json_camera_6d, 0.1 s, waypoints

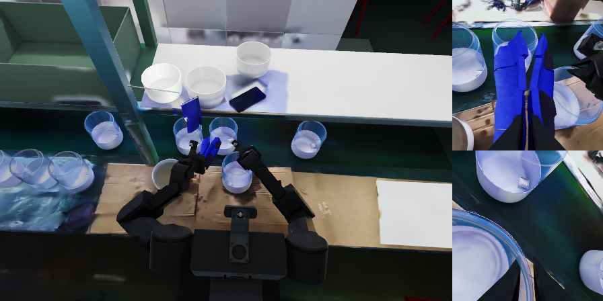R 99 20 1247, -5 -15 99, 73 -69 -6, 14. L -98 31 1120, 41 -30 86, 91 21 -36, 8. Camera 1254, 2 -53 -85
{"right": {"position": [0.099, 0.020, 1.247], "rotation": [-0.686, -0.713, -0.143, 0.725, -0.685, -0.064], "gripper": 0.014}, "left": {"position": [-0.098, 0.031, 1.120], "rotation": [0.077, -0.929, -0.361, 0.909, 0.214, -0.357], "gripper": 0.008}}

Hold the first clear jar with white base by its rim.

{"right": {"position": [0.094, 0.016, 1.241], "rotation": [-0.683, -0.710, -0.173, 0.728, -0.680, -0.082], "gripper": 0.000}, "left": {"position": [-0.097, 0.033, 1.121], "rotation": [0.080, -0.930, -0.360, 0.907, 0.217, -0.360], "gripper": 0.000}}
